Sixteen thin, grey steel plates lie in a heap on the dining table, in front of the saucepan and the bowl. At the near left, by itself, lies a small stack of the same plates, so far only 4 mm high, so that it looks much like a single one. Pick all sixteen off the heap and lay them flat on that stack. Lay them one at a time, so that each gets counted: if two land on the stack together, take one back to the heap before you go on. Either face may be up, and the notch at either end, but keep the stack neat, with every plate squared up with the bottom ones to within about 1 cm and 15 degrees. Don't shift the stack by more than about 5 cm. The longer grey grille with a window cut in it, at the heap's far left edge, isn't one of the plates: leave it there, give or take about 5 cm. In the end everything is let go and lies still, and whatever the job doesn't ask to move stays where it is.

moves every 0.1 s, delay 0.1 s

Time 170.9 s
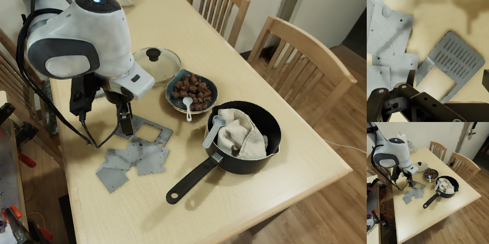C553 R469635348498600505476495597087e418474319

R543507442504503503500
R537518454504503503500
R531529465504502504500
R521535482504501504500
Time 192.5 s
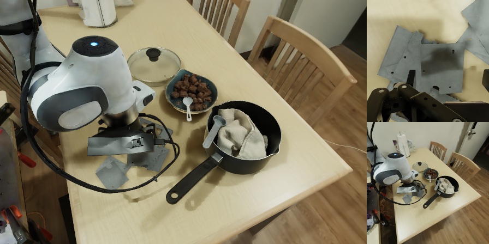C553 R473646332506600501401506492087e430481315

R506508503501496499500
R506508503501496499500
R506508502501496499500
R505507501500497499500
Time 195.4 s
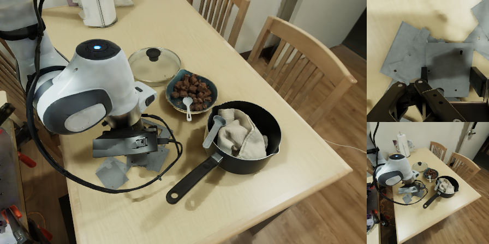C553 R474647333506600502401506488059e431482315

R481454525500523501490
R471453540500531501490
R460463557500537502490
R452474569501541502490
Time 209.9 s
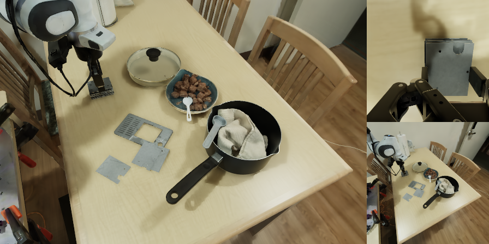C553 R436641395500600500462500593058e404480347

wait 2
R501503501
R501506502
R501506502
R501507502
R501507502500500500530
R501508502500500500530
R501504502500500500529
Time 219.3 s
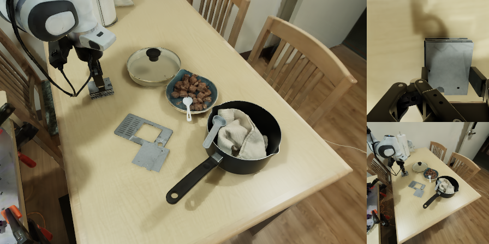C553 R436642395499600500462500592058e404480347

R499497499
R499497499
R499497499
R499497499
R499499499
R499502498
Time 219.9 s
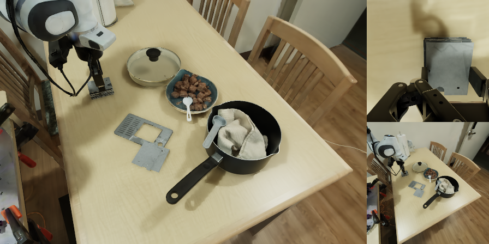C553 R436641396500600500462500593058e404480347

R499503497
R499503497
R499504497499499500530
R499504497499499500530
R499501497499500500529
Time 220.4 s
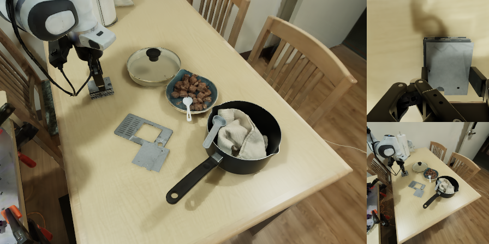C553 R436641396500600500462499592062e404480347

R499497497499500500521
R504486490499498500512
R510476483500496499500
R524472462500489499500
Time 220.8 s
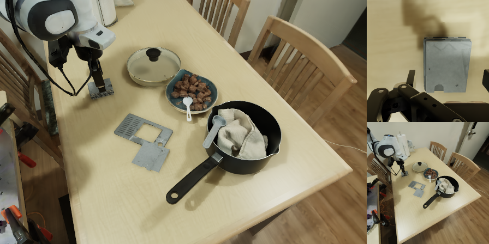C553 R436640396500600501462499592087e404479346

R535471443499483499500
R546478426499478499500
R550484418499475499500
R551490416500473498500
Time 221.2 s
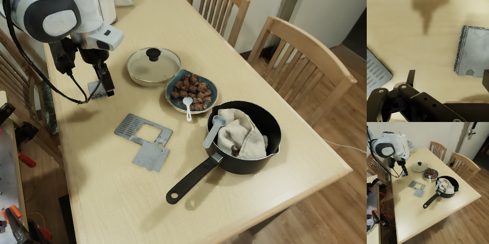C553 R447634382502600501449500586087e406474336

R550494420501472498500
R548497423501472498500
R548499426501472498500
R548505431502472498500
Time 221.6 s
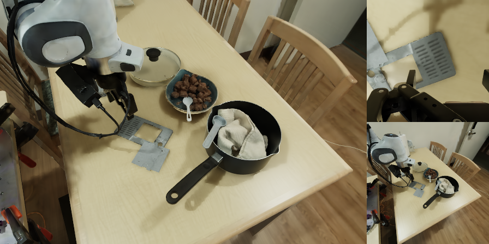C553 R464633356503600502429501571087e413472323

R547511435502473498500
R540523448502476498500
R536535461501478498500
R526541481501484499500
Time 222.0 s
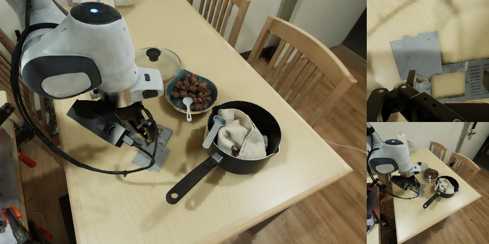C553 R476634334505600503415502552087e420474313

R518544494501489500500
R513537502501493500500
R511530503501495500500
R510521501500496500500
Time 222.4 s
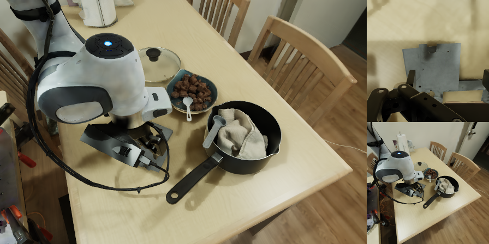C553 R479643331504600505411502545087e430480311

R510515500500497499500
R509510499500497499500
R508508499500497499500
R507507498500497499500
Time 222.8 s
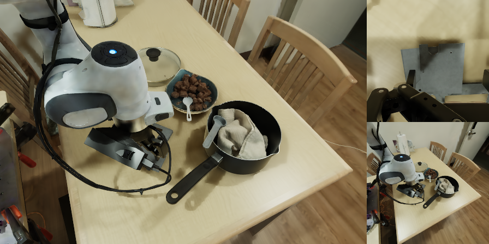C553 R480646332504600505410501544087e433483311

R507507498500497499500
R507507498499497499500
R506507498
R505506498
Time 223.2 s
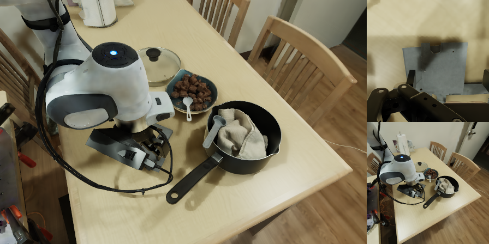C553 R481647332505600505410502543087e433483311

R503504499
hold
hold
R499498500
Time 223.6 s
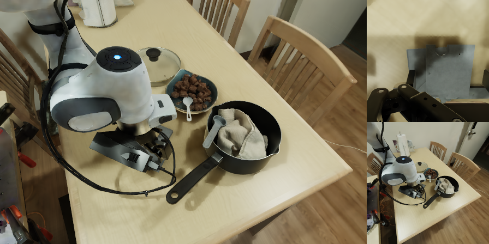C553 R482648331505600505409502542087e435485312

R499498500
R499498500
R499498499
R499498500
R499498500
R499498500
R499498500
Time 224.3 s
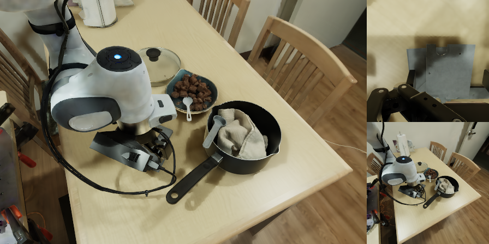C553 R482648331505600504409503542087e435485312

R499497500501500500460
R499497500501500500460
R499497500500500500461
R498497500500500500471
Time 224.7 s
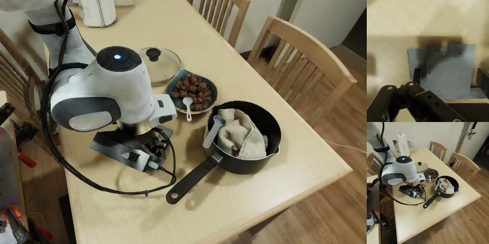C553 R482648331505600504409503542070e435485312

R498497500500500501480
R498498500500500501487
R498498500500500501487
R498499500500500501487
R498499500
hold
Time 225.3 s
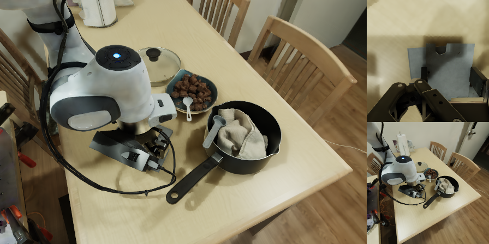C553 R482648331505600505409503542059e434484312

hold
R499493499
R499486499
R495471504500503500490
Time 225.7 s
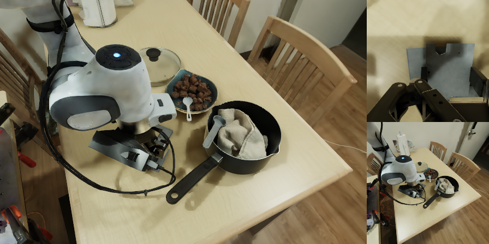C553 R482647331505600505409502542059e433483312

R490458508500507500490
R477453525500512501490
R465452541499518501490
R453463559499521502490
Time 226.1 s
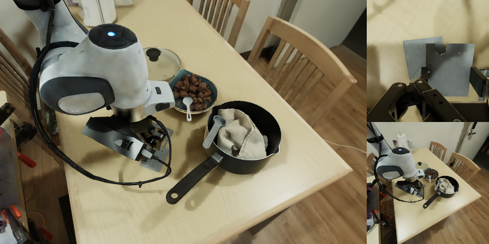C553 R479638334504600505412501548059e425477312

R445474571498524502490
R443486574498525501490
R445494572498526501490
R449498570498527501490
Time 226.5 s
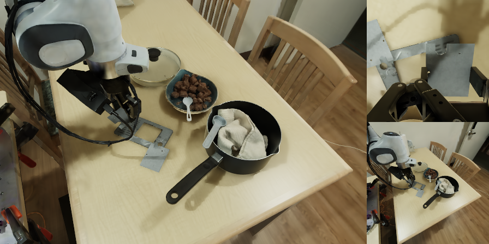C553 R463630356502600503424500565059e411470320

R452500569498527501490
R456503568498526501490
R460506569499526501490
R469514561499523501490
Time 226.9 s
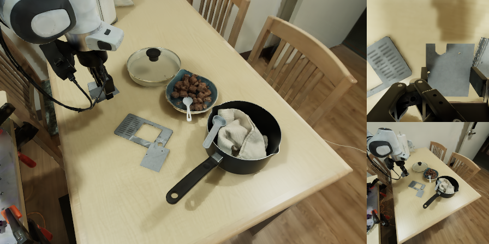C553 R445629377501600502442499581059e403470329

R475523554498521501490
R487532538498516501490
R496537527497512500490
R504535517498508499490
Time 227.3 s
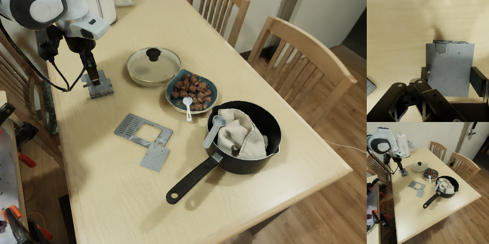C553 R434631392499600502457498590059e400472337

R509530512499505499490
R511523510500504498490
R511518509500503498490
R510514509501503497490
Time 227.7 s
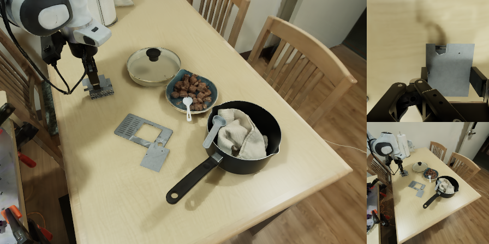C553 R433637393498600499459500591059e403476342

R509511509501503497490
R509510508501503497490
R508510508501503498490
R508510508501502498490
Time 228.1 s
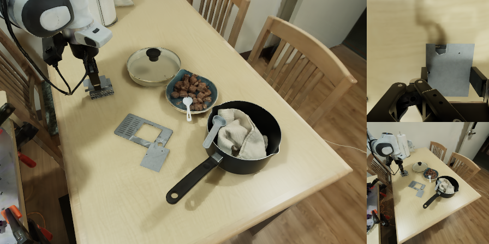C553 R434638393498600500460500592059e403477343

R507510507
R505508505
R502505503
R501501501
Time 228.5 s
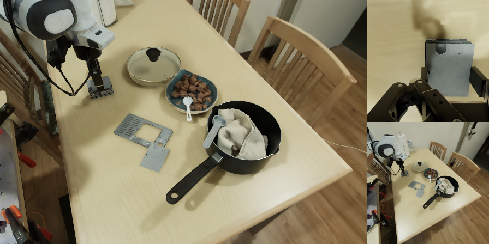C553 R436640395499600500462499592059e404479345

hold
R500497499
R500497499
R499497499
R499497499
R499497499
R499497499
R499497499
R499497498
R499498498
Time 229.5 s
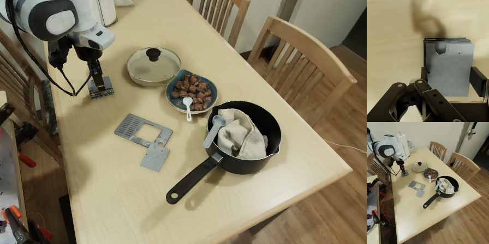C553 R436641396500600500462499592059e404480346

R499498498
R499499497
R498499497
R499500497
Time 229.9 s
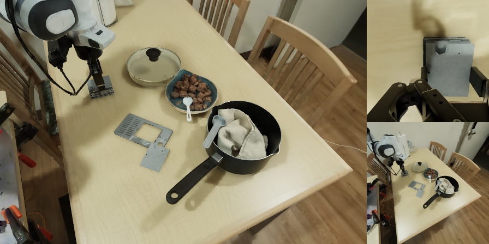C553 R436641396500600501461499592059e404479346

R499500498
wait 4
R501503500
R502506500
R502507500
R501507501
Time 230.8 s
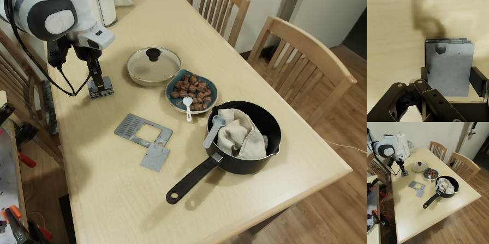C553 R436641395500600500461500592059e404479346

R500507501499500500529
R500508501499500500529
R500505501499500500528
R500501501500500500520
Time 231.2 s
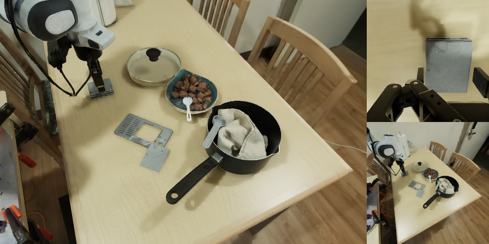C553 R436641395500600500461500592072e404479346

R505491495500499500511
R509481489500497500500
R522476471500490499500
R533473455501484499500
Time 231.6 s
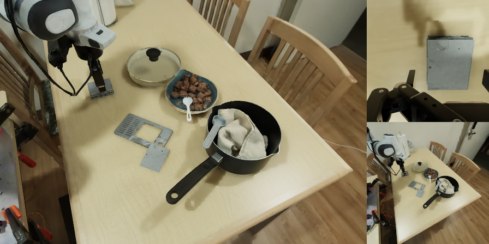C553 R437639394500600501461499592087e405478344

R543478439501479499500
R548484431501477499500
R548490430502475498500
R546495433502474498500
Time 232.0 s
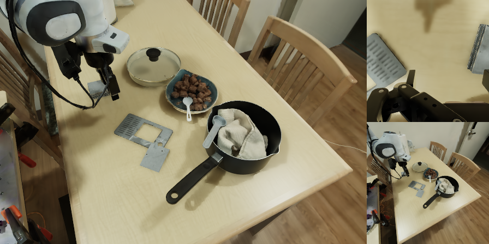C553 R451633377501600501445500584087e408474333

R546497436503474498500
R546498439504474497500
R548499440504474497500
R550501440504473497500
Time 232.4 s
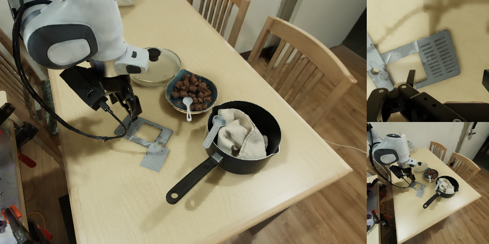C553 R466633355501600503427499568087e415472321

R549508444504474497500
R550516449504475497500
R544529464504478497500
R538540476504480498500
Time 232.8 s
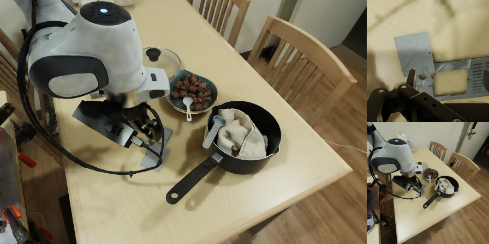C553 R479633334502600505413500549087e421474309

R528544493504486498500
R521543504503491499500
R515536510503494499500
R513528510502496498500
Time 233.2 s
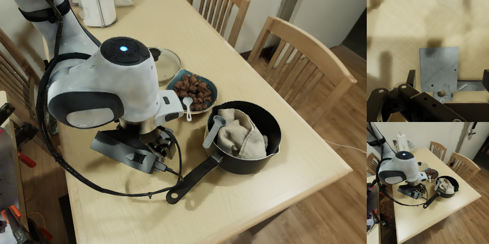C553 R484642328502600507408499539087e431480305

R512520507501497498500
R511514505501497497500
R511510504501497497500
R510508503501497497500
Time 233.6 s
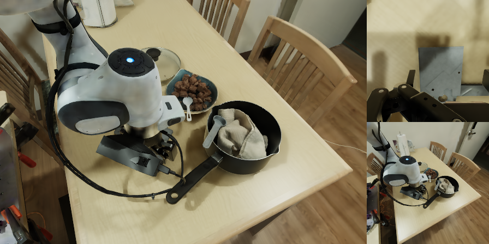C553 R485646329501600508407498538087e435484305

R510507502501497498500
R509507502500498498500
R508507502
R505506501
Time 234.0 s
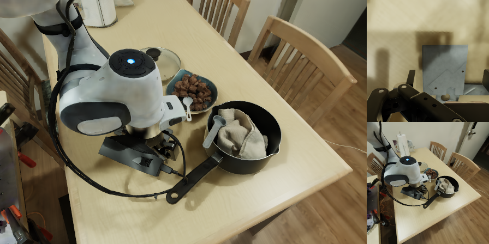C553 R486647330503600508407499536087e436485305

R502504502
R501502501
hold
R500498499
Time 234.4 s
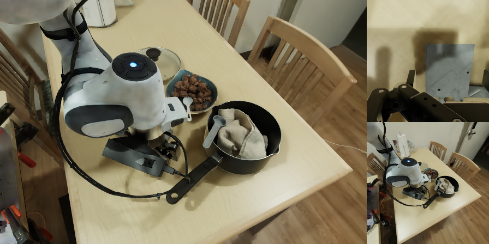C553 R487649330503600508407500536087e437487306

R499498499
R499498500
R499498500
R499498500
R499498500
R499498500
R499498500
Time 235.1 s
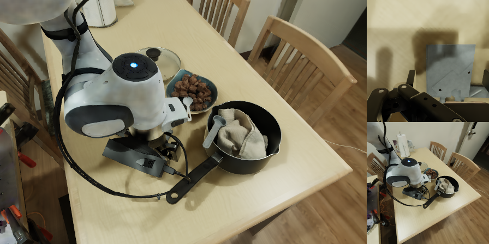C553 R488649330503600508407500536087e437487306

R499497500500500500460
R499497500500500500460
R499497500500499500461
R499497500500499500471
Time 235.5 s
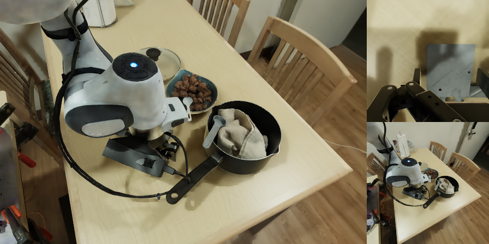C553 R488649330503600508407500536070e437487306

R498498500500500500480
R497498500500500500487
R497499500500500500487
R498499500500500500487
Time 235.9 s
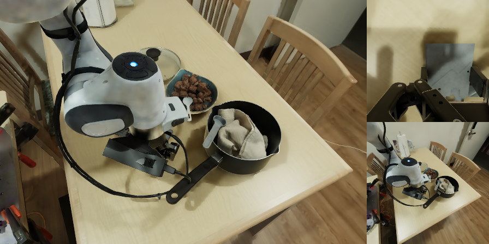C553 R488648330503600508407500536059e437486306

hold
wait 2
R500493500
R500487499
R496473502500503501490
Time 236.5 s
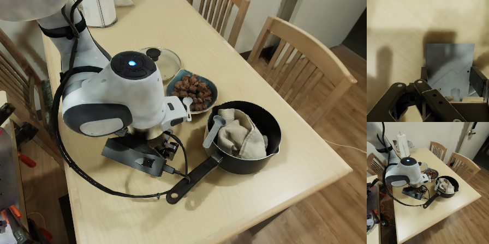C553 R488648330504600508407501536059e436485306

R492460504500507501490
R478453518500512502490
R467450530499517503490
R453459546498521504490
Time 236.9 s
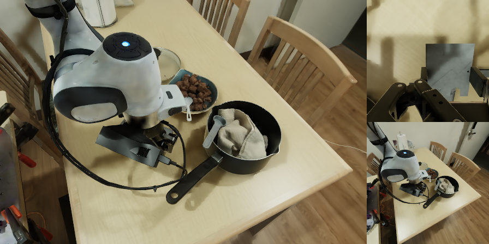C553 R486638333505600508409501541059e429479307

R445469557498523504490
R442482564497524503490
R443491563497524503490
R446496561497525503490
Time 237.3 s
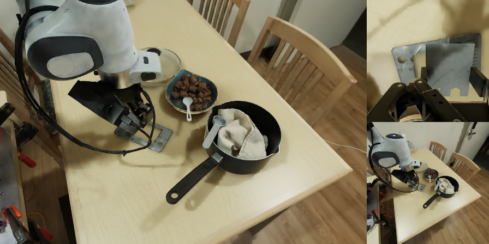C553 R471630351504600506419499559059e416472316

R449498559497525503490
R451499559497525503490
R453500559497525503490
R456503558496525503490
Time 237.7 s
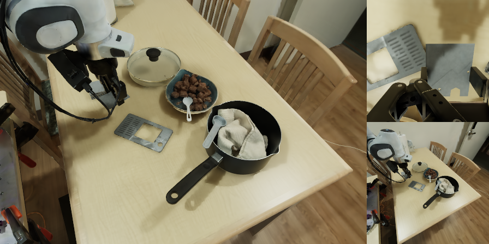C553 R453629371503600505434498575059e407470326

R459506558496524503490
R468514551496522502490
R475523545496520502490
R487531531496515502490
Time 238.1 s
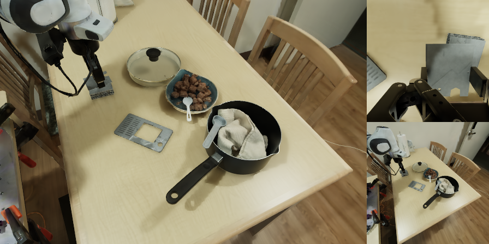C553 R438629388501600503452498587059e401471333

R495535521496510502490
R504533512497507501490
R508529508498505501490
R509522507499504500490
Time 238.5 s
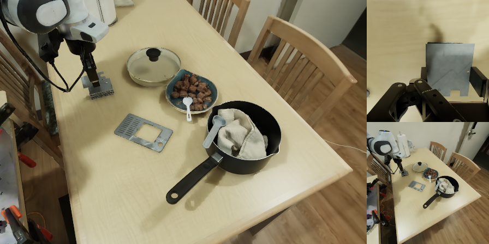C553 R433635393500600501459499591059e402475340

R508517507499504500490
R507513506499503500490
R507511506500503500490
R506510506
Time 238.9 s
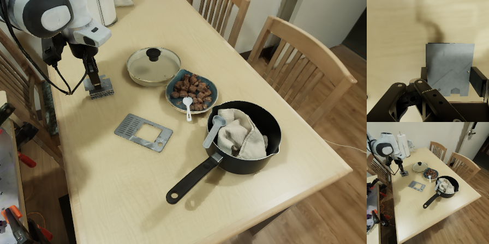C553 R434638394500600500459500591059e404477343

R506509506
R506509506
R506510506
R506509505
R505508503
R503505501
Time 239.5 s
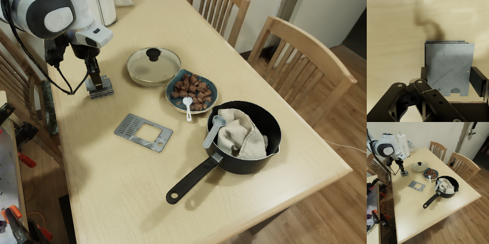C553 R435639395500600500461499592059e404478344

R502501500
hold
R500497500
R499497499
